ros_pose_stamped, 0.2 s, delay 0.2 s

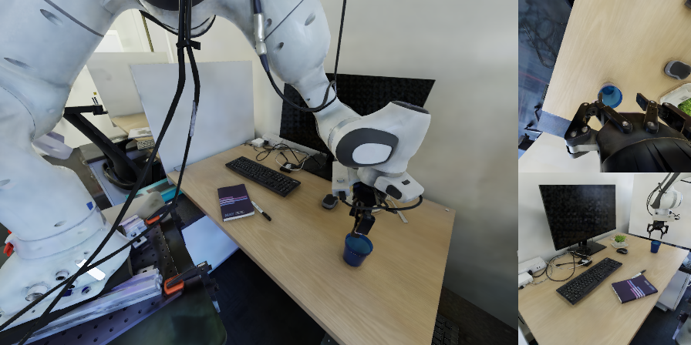R 604 -292 133, -1 6 -100, 83 56 2, 79. Camera 156 -435 567, 50 68 -54, 80 -60 -2
pose: {position: {x: 0.6039, y: -0.2921, z: 0.1333}, orientation: {x: -0.467, y: -0.884, z: -0.023, w: 0.020}}
gripper: {position: 0.0786}

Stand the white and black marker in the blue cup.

pose: {position: {x: 0.5677, y: -0.2255, z: 0.1321}, orientation: {x: -0.530, y: -0.845, z: -0.054, w: 0.052}}
gripper: {position: 0.0721}
